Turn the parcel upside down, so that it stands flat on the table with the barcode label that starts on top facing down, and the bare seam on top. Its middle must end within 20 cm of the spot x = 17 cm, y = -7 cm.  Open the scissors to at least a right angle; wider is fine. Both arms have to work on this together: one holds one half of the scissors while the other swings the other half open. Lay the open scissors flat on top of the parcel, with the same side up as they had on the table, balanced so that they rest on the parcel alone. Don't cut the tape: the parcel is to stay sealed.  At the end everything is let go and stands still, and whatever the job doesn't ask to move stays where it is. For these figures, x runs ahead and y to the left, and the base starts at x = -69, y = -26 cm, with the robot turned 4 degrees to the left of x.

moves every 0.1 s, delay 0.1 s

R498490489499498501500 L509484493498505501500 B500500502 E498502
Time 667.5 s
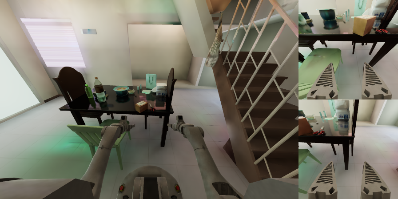C528 R567663409503564577600498498118e554605261 L450665407501566575600500499119e436604262 E500530

R495480477498496503500 L518468486496511502500
R495477471497495504500 L520461484495513503500
R496477470496496503500 L519462484495513503500
R495477470496496503500 L520464484495513503500
R494477470496495504500 L519466485498514502500
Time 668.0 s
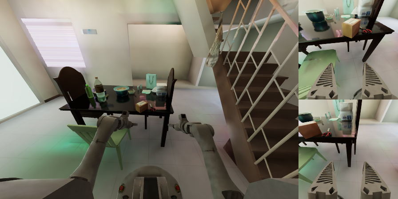C528 R565654399496567574600503504118e557606257 L458653401511571570598503482119e430602265 E500530

R498487482498497502500 L510478492497508502500
R498486482498497502500 L508481490495507504500e436451531
R495481475497496503500 L509475485493509506500e432435541
R496476471497496503500 L511467479492513506500e436426544
R503477468495496501500e580488496 L512461476491515507500e443419546
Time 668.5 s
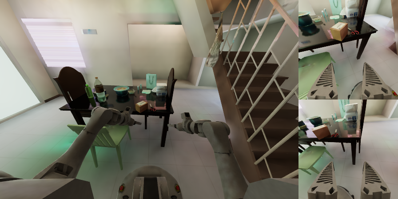C528 R560643388484568571599511511118e566606254 L471642395523574563593502464119e412589275 E500530

R503472463494495501500e578483498 L511459475491516507500e452417546
R503466457494494502500e575480496 L510459476492517507500e463418543
R501462454494494502500e569477495 L507462481493516507500e474424538
R501461453494493502500e560477494 L503465494497512506500e486438530
R502471465496495501500e549479493 L501476504500506503500
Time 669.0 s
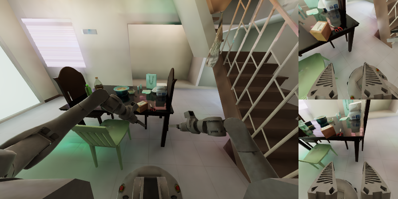C528 R558634376476571566597516517118e588602253 L482631381532584544579502439119e397561291 E500530

R503475470497496501500e542479492 L506481502500506501500
R504483478497497500500 L512489492498508501500
R501488483498498500500 L510490493498507502500
R502492492e524483491 L503492499499504502500e499476509
R501494492499499501500e527480489 L504493498499503501500e499478507
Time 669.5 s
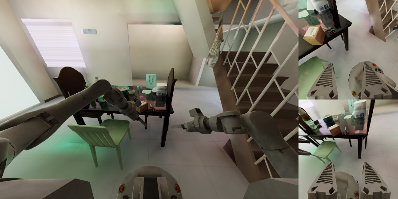C528 R558624364470574561595520523118e603594251 L486625379534586538572502431119e397549298 E500530

R500494490 L506492500499503500500
R499494491499499501500 L507493499499504500500
R499494493e519482493 L505496498500503501500
R500495494499499500500e522478492 L503498497499503501500e499482504
R500498493 L504499496e499478504
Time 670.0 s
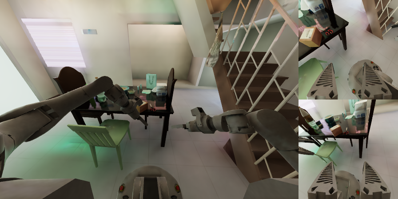C528 R557620360468574559595522524118e614586247 L489624376535588532567501426119e398543301 E500530

R500497495 L503490505501501500500
R498496496500499501500e514483493 L504492503
R500496497e517480493 L504497499500502500500
R501499495 L503500497e499482502
R500500497 Le499482502
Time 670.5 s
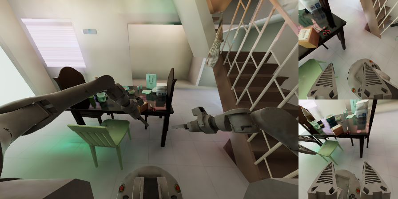C528 R557618358467574559594522525118e620579244 L490624375535589530565500424119e398537302 E500530

L501490506
L502494503
L502498500
L502498500
L502498500
L502499499
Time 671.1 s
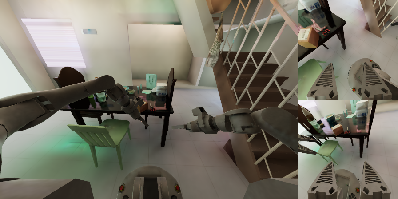C528 R557618357467574558594522525118e621578244 L490623376535588531565501424119e398533303 E500530

hold
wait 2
B505500501
B510499502
B515499502
B519499503
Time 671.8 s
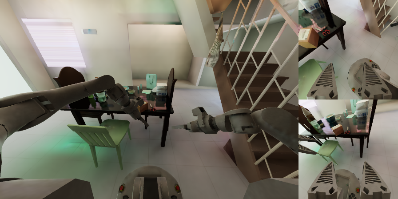C528 R557618358467574558594522525118e621578244 L490622376535588531565501424119e398533303 E500530

B521499503
B522498504
B522498504
B522498504
B522498503
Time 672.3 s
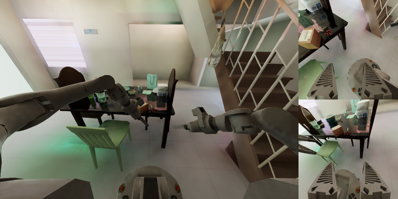C528 R555613360466574558594522526118e620573247 L489617378535588531565501424119e397527304 E500530

B522497503
B522497503
B523497504
B523497504
B523497504
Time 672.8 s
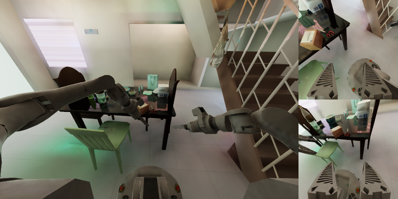C528 R558616359466574558594522526118e622576246 L491620377535588531565501424119e399531303 E500530

B523497503
B522497503
B522497504
B522496504
B522496504
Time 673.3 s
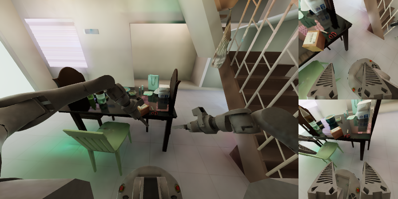C529 R556616360467574558594522525118e619577247 L489621379535588531564501423119e396531306 E500530

B522496504
B523497503
B523497503
B523497503
B523497504
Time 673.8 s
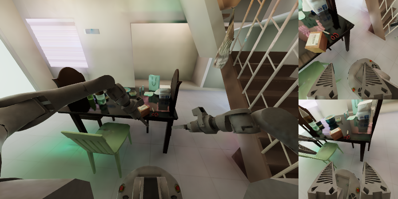C528 R554616362466574558594522526118e619576249 L488620379535588531565501424119e395531306 E500530

B522497504
B522497504
B522497503
B522497503
B522496504
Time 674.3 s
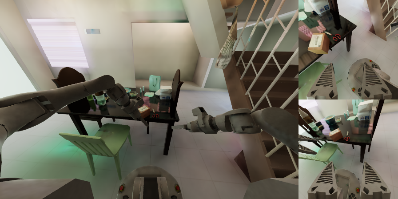C528 R556617360467574558594522526118e621577247 L490621378535588531565501424119e397532305 E500530

B522496504
B522496504
B523497504
B523497503
B523497503
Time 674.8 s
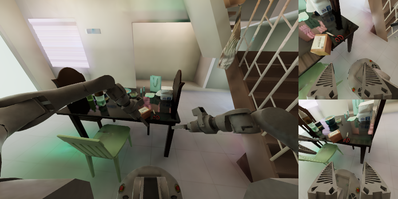C530 R557619357467574558594522526118e621579244 L491623375535588531565501424119e398534302 E500530

B523497503
B522497503
B522497504
B522497504
B522497504
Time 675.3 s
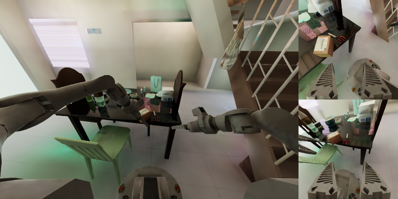C528 R556617360467574558594522525118e620577246 L489621378535588531565501424119e397532305 E500530

B522497504
B522497503
B522497503
B523497503
B523497504
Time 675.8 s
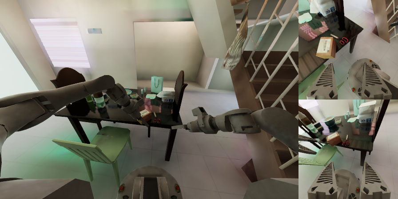C528 R556616360467574558594522525118e620576246 L489620378535588531565501424119e397531305 E500530

B523497504
B523498504
B522498504
B522498503
B522498503
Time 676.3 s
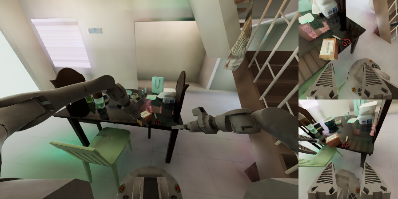C528 R556617361467574558594522526118e620577247 L489621378535588531565501424119e397532305 E500530

B522498504
B522498504
B523498504
B523498503
B523499503
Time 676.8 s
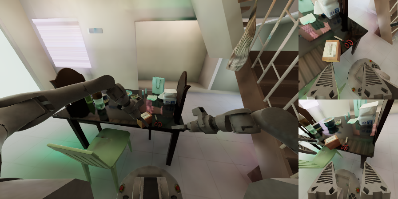C528 R552613361467574558594522525118e615574247 L486618379536588531564501423119e392528307 E500530

B523499503
B522499504
B522499504
B522499504
B522500504
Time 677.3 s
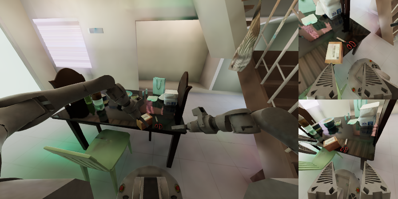C529 R554619363467574559594522525118e618579250 L488623382536588531564501423119e395533309 E500530

B523500503
B523500503
B523500503
B523500504
B523501504
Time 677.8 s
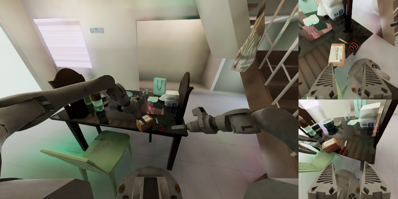C528 R555617361467574558594522525118e619577247 L488621379535588531565501424119e395532306 E500530

B523501504
B522501503
B522501503
B522501503
B523501504
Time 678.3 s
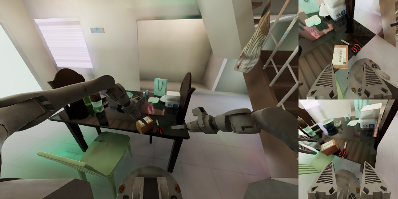C529 R553618362467574558594522525118e617578249 L487622380535588531565501424119e394533308 E500530

B523501504
B523501504
B523500504
B523500504
B523500503
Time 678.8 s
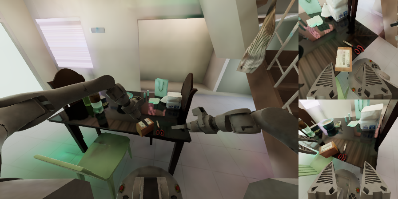C529 R559620364467574558594522525118e623580250 L493624382535588531564501424119e400535309 E500530

B523501503
B518501502
B513502502
B508502501
hold
